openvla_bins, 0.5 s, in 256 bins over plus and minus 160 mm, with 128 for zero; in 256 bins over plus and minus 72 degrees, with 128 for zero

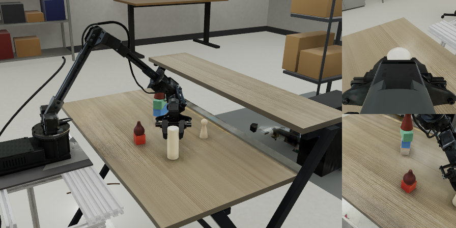R 6 53 970, -2 75 -66, -100 0 2, 30. Camera 498, 1 -92 -39

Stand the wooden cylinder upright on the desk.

128 128 128 127 129 129 255
